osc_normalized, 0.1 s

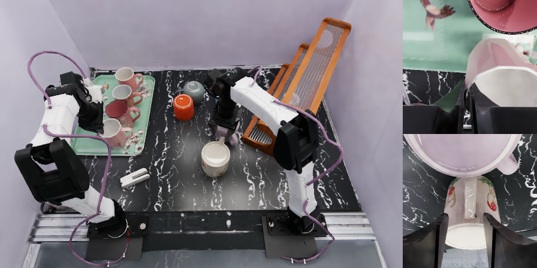R 304 -56 125, 2 -2 -100, -37 -93 1, 45. L 320 391 131, 32 1 -95, 3 -100 0, 5. Camera -126 17 852, 51 0 -86, -1 -100 -1

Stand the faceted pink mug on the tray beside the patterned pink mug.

[-0.018, -0.002, -0.087, -0.005, 0.003, -0.004, 0.00, -0.024, -0.010, -0.041, -0.022, 0.021, -0.020, 1.00]
